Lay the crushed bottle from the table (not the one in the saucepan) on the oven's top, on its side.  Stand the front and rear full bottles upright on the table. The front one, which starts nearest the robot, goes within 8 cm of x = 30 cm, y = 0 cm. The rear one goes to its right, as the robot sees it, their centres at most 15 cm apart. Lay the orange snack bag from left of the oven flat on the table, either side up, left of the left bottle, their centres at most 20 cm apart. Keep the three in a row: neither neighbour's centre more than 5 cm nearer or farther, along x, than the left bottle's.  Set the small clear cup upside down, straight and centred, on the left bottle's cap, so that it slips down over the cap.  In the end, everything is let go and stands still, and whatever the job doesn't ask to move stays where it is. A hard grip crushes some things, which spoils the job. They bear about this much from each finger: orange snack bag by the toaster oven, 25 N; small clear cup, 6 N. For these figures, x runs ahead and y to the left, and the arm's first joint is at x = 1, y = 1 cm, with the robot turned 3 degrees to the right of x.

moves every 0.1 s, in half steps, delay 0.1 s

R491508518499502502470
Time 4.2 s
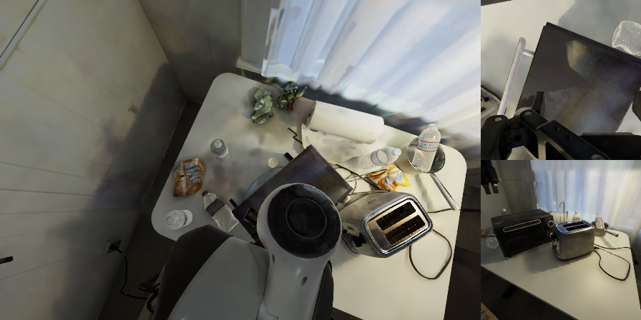C577 R520637234507599485414513549088e475557133

R481516536499502502470
R468524561501504504473
R457530580500506506483
R456528588500508506493
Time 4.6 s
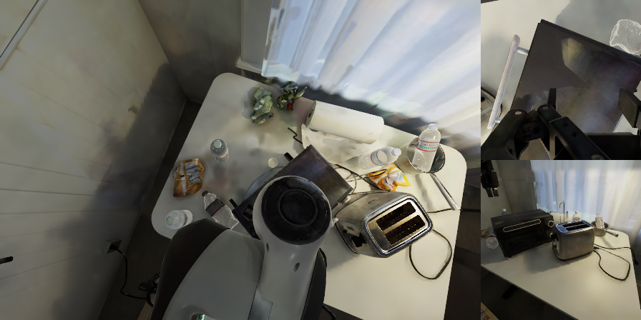C577 R518639238506599484414513549062e476556136

R456528595499508508500
R455526597499508508500
R454526598499508508500
R454526600499510508500
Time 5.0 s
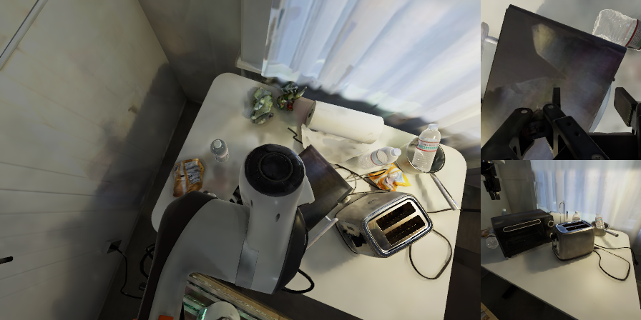C577 R512645248504599484414512550058e480556146

R451528601499510510500
R451528601500510511500
R452528604500510511500
R452528604499510508500
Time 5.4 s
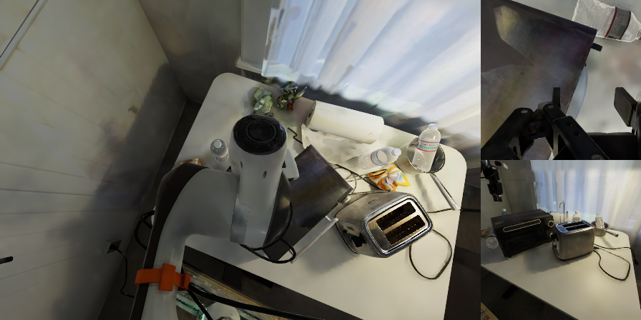C577 R506650260500599483416509553058e484557157

R451528601499510508500
R450528603499510510500
R450528603499510510500
R450528603500510511500
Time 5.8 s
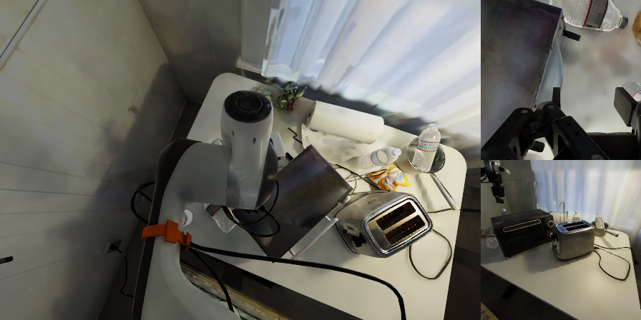C577 R499655273497598483417507555058e487559169

R450528603500510511500
R449530603499510510500
R449528603499510510500
R450528599499508508500
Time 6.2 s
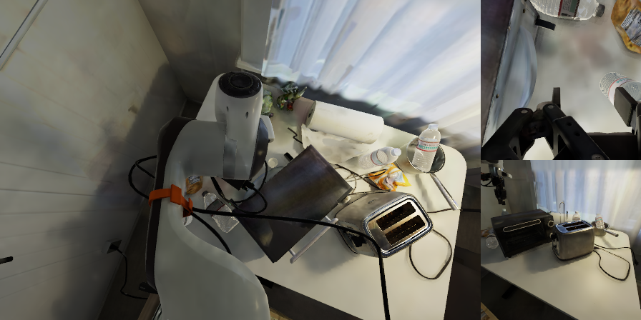C577 R493660285493598483418504558058e490564180

R454524592499508508500
R461518580497508508500
R470512568498508506500
R477506553496506505500
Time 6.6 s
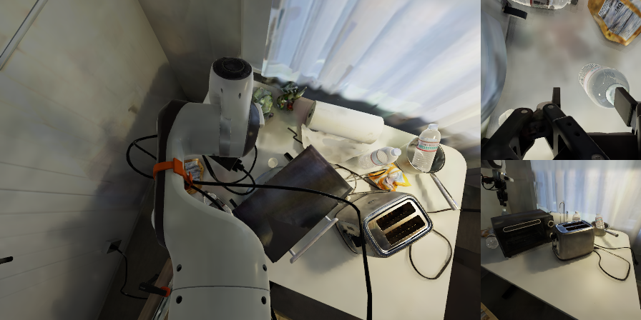C577 R487665296490598484420502559058e492570190

R479502541496506505500
R482500534496506505500
R484498528497504503500
R482496526495504502500
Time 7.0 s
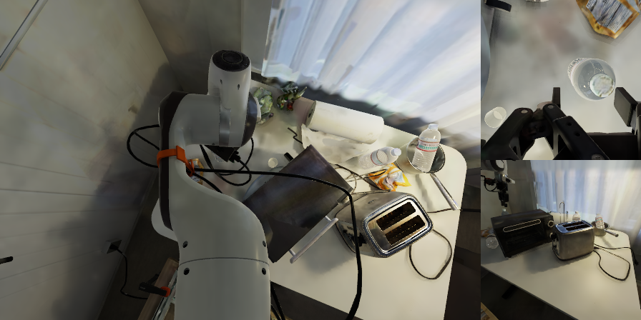C577 R485667302488598484420500561058e492575196

R483496524495504502500
R483496524495504502500
R486498522495504502500
R490496517495504502500
